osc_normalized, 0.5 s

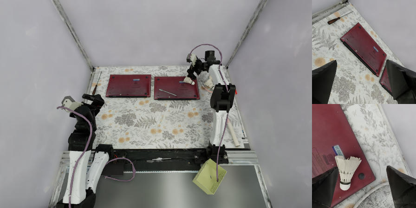R 592 -230 129, 49 64 -59, 87 -42 27, 83. L 220 344 314, 90 38 -22, 43 -66 61, 87. Camera -185 6 982, 50 2 -86, 0 -100 -2

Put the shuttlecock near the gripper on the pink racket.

[0.002, 0.006, 0.005, -0.006, 0.001, 0.012, -0.92, 0.000, 0.000, 0.000, 0.000, 0.000, 0.000, -1.00]
